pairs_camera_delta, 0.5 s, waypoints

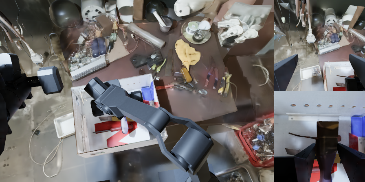R -69 48 802, 1 1 100, 98 -20 -1, 34. L -280 -46 535, -10 -46 88, 99 -15 3, 86. Camera 866, 0 -39 -92

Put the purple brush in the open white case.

R: position x=-16 y=+29 z=+48 rotation rx=+1.0 ry=-0.8 rz=+0.0 grip=-12 | L: position x=+0 y=+0 z=+0
